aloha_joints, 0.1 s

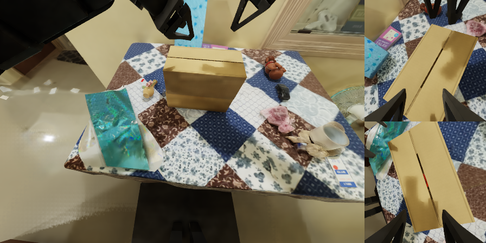R joints -101 39 94 -82 -117 19 76, 599 -123 294, -5 49 -87, 86 -43 -29, 47. L joints 83 -35 -71 107 79 1 -61, 575 15 293, 38 -61 -69, -91 -39 -16, 48. Torso joints 140. Base. Camera 218 25 435, 50 0 -87, 0 -100 1
[1.447, -0.607, -1.238, 1.865, 1.372, 0.022, -1.066, 0.48, -1.759, 0.689, 1.638, -1.427, -2.045, 0.330, 1.320, 0.47, 0.140, 0.000, 0.000, 0.000]

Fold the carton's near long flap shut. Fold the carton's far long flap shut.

[1.454, -0.615, -1.231, 1.865, 1.376, 0.021, -1.070, 0.50, -1.766, 0.691, 1.634, -1.427, -2.050, 0.330, 1.326, 0.50, 0.140, 0.000, 0.000, 0.001]
